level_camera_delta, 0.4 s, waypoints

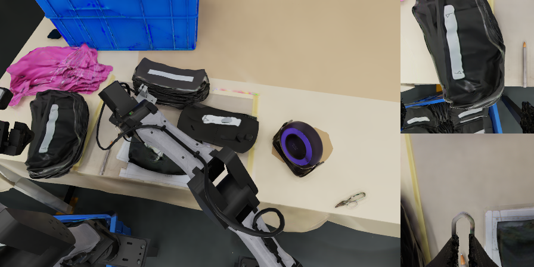R -222 672 374, -36 81 45, 79 53 -31, 11. L -432 504 250, -3 89 46, 98 12 -17, 93. Camera 752, 0 90 44, 100 0 0

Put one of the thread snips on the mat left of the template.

R427510519510489508489 L500500500499501500501
